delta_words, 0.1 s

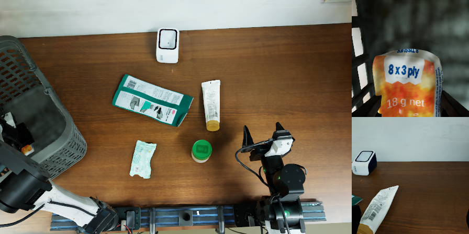R 244 724 231, -13 11 99, 99 2 12, 97. L -546 832 208, -18 98 -1, 79 15 59, 52. Camera 906, -2 94 35, 100 2 0

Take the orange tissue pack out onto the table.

R right 0 tipaway 0 L right 23 up 97 away 13 tipaway 7 cw 1 tipleft 4 close 40
